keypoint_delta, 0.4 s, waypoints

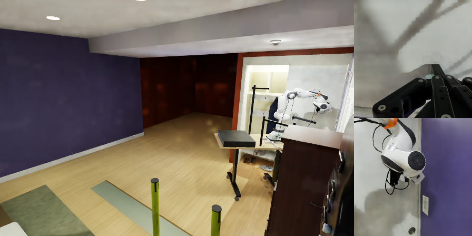R 2193 531 2581, 74 14 66, 10 -99 9, 0. Camera 1067, 0 26 96, 100 0 0

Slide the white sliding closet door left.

R504501507501500501501500501
